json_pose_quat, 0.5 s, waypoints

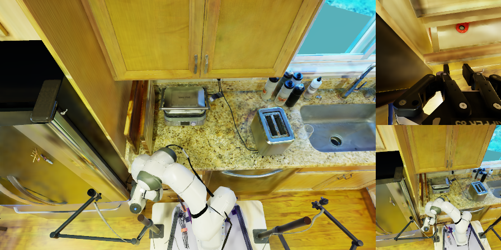R 411 -267 -223, -1 -56 -83, -99 13 -7, 25. Camera 126 175 1414, -1 -51 -86, -100 3 0
{"arm": {"position": [0.411, -0.267, -0.223], "rotation": [0.196, 0.624, -0.724, 0.217], "gripper": 0.025}}

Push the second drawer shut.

{"arm": {"position": [0.429, -0.337, -0.232], "rotation": [0.253, 0.656, -0.642, 0.305]}}
